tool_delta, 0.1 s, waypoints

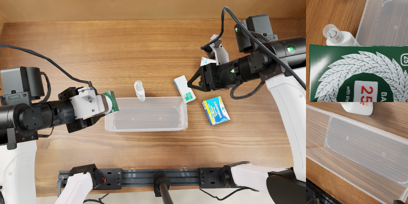R 130 498 215, -58 81 10, 80 54 27, 49. L -151 495 147, 56 74 37, 29 25 -93, 53. Camera 788, 0 95 30, 100 0 0

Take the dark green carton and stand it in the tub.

R509479522511495500499 L535505537499518485497
